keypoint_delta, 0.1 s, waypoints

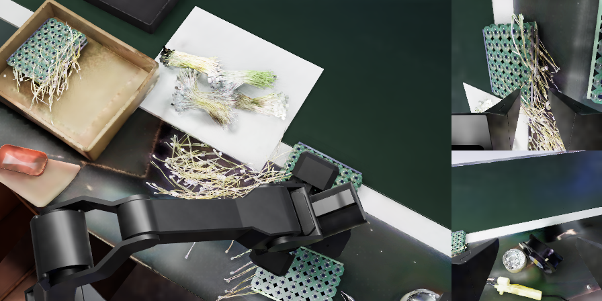R 319 691 80, 54 63 56, 72 -1 -69, 86. L 115 908 314, 21 86 48, -43 52 -74, 30. Camera 975, 0 91 41, 100 0 0

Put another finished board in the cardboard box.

R500500500496501503503500497 L505508506498502497501497504
